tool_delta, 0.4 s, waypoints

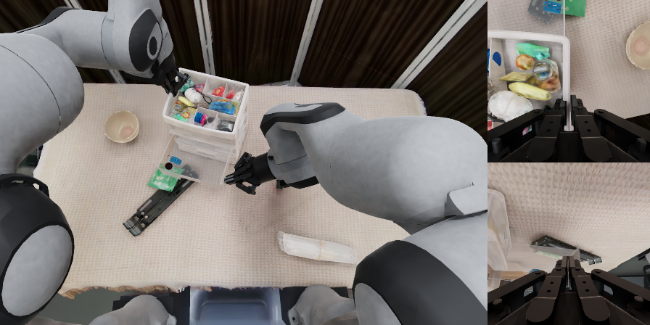R -34 737 236, -79 61 -8, 9 -1 -100, 1. L -202 619 464, 1 100 0, -96 0 28, 5. Camera 842, 0 93 37, 100 -1 0

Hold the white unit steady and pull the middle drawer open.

R498503500500500499499 L502497508500502500495
